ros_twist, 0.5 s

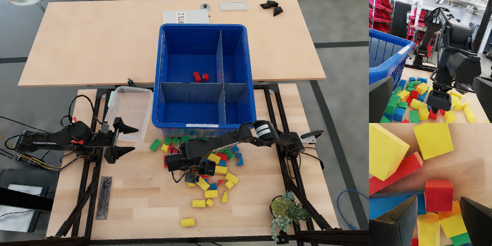R -84 -11 44, 0 0 -100, 22 97 0, 39. L -11 220 234, -3 -100 5, -97 4 23, 80. Camera -334 20 1026, 44 0 -90, -2 -100 -1

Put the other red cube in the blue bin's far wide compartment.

right_twist: {linear: {x: -0.001, y: 0.002, z: -0.019}, angular: {x: 0.01, y: 0.00, z: 0.01}}
right_gripper: {position: 0.013}
left_twist: {linear: {x: 0.000, y: 0.000, z: 0.000}, angular: {x: 0.00, y: 0.00, z: 0.00}}
left_gripper: {position: 0.080}
